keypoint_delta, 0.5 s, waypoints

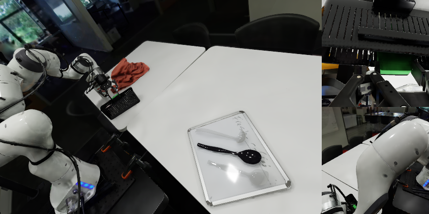R -592 562 877, 33 79 -52, 85 -1 53, 54. Camera 684, -28 64 72, 92 40 0

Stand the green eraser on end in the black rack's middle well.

R500500499483499489518499511
